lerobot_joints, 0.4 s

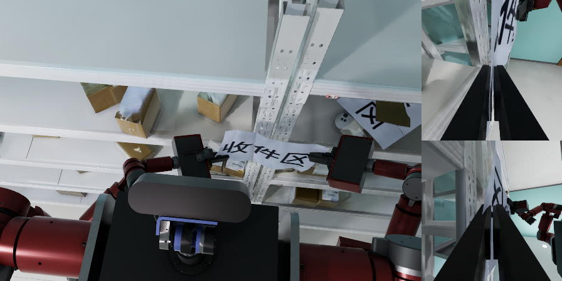R joints 117 -84 96 108 67 -100 -42, 351 -297 122, 28 85 -44, -94 33 4, 2. L joints -78 -106 140 -107 -21 45 42, 353 -37 55, 33 -91 -25, -94 -33 -4, 2. Camera -93 -42 1127, 42 4 -91, 10 -100 0
{"right_j1.pos": 117.2, "right_j2.pos": -83.6, "right_j3.pos": 95.9, "right_j4.pos": 107.8, "right_j5.pos": 66.7, "right_j6.pos": -99.8, "right_j7.pos": -41.5, "right_grip.pos": 2, "left_j1.pos": -78.1, "left_j2.pos": -105.7, "left_j3.pos": 139.6, "left_j4.pos": -107.0, "left_j5.pos": -21.1, "left_j6.pos": 44.7, "left_j7.pos": 42.5, "left_grip.pos": 2}

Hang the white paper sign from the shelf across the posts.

{"right_j1.pos": 120.3, "right_j2.pos": -82.9, "right_j3.pos": 92.8, "right_j4.pos": 110.7, "right_j5.pos": 63.2, "right_j6.pos": -100.1, "right_j7.pos": -34.9, "right_grip.pos": 0, "left_j1.pos": -77.6, "left_j2.pos": -107.3, "left_j3.pos": 138.4, "left_j4.pos": -104.5, "left_j5.pos": -22.4, "left_j6.pos": 40.2, "left_j7.pos": 43.5, "left_grip.pos": 0}
